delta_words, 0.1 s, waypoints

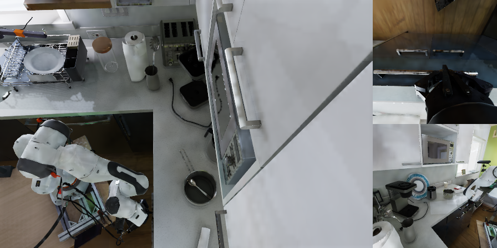R -187 1391 170, 34 94 2, -7 0 100, 0. Camera 1315, 1 89 46, 100 -1 0

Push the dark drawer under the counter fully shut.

R right 6 away 2 tipaway 0
